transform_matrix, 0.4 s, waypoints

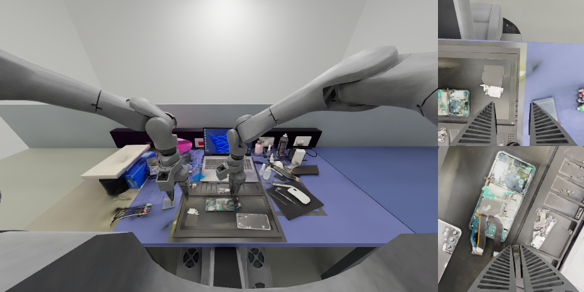R 205 -49 28, 3 0 -100, 90 44 3, 10. L 118 202 101, -1 0 -100, -4 100 0, 56. Base. Camera -236 26 573, 86 0 -51, 0 -100 0
right matrix: -0.443 0.896 0.031 0.205 0.897 0.443 0.004 -0.049 -0.010 0.030 -1.000 0.028; gripper: 0.010
left matrix: -0.999 -0.040 -0.008 0.118 -0.040 0.999 -0.003 0.202 0.008 -0.002 -1.000 0.101; gripper: 0.056
base: 0.000 0.000 0.000

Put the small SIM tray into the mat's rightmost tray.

right matrix: -0.443 0.896 0.029 0.207 0.897 0.443 0.007 -0.053 -0.007 0.029 -1.000 0.040; gripper: 0.007
left matrix: -0.999 -0.044 -0.010 0.118 -0.044 0.999 -0.003 0.202 0.010 -0.002 -1.000 0.101; gripper: 0.057
base: -0.001 0.000 -0.001
